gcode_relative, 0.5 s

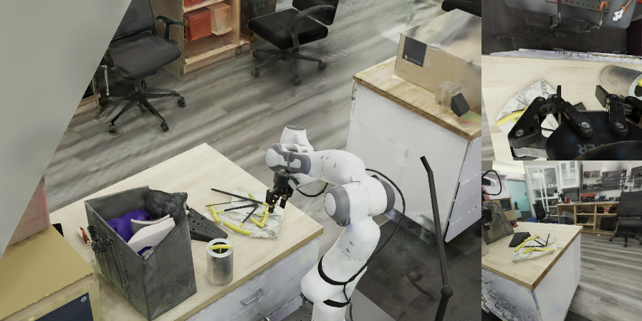R 405 -126 224, -2 23 -97, -7 97 23, 64. Camera -909 1232 1827, 60 -54 -59, -66 -75 1

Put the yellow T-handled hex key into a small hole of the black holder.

G91 G1 X7.3 Y69.3 Z-3.9 A-1.6 B-5.2 C12.4 S35.8
